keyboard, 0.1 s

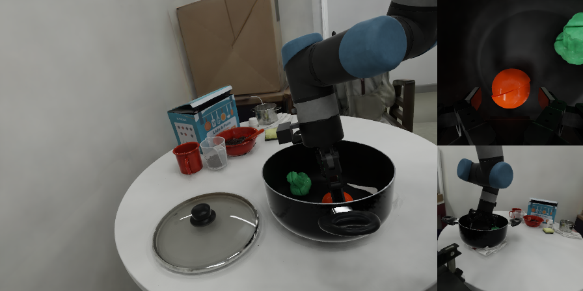R 166 339 437, 9 97 -25, 23 22 95, 77. Camera 405, -9 40 91, 98 21 0

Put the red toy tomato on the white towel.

> f2 s1
